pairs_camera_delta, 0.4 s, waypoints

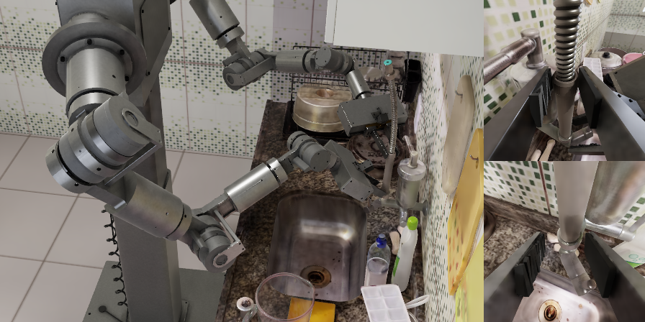R 362 72 1851, 75 39 54, 23 61 -76, 37. L 382 -24 1782, 28 81 -51, -95 19 -23, 24. Base. Camera 1447, 0 -78 -63

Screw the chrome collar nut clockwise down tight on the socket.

R: position x=+4 y=+7 z=-7 rotation rx=+0.1 ry=-21.3 rz=-17.4 grip=-1 | L: position x=+0 y=+0 z=+0 rotation rx=+0.0 ry=-0.1 rz=+0.0 grip=-24 | base forward=+0 left=+0 turn_left=+0.0
